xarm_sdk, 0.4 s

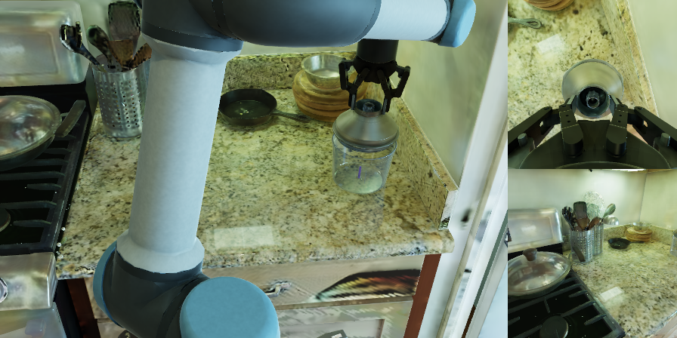R 544 -289 195, 0 0 -100, -34 -94 0, 52. Camera -421 -6 763, 80 -4 -60, -5 -100 0
arm.set_servo_cartesian([544.1, -289.1, 195.0, 179.9, -0.1, -20.1])
arm.set_gripper_position(522)

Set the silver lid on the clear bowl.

arm.set_servo_cartesian([544.1, -289.0, 183.9, 180.0, 0.0, -20.1])
arm.set_gripper_position(120)
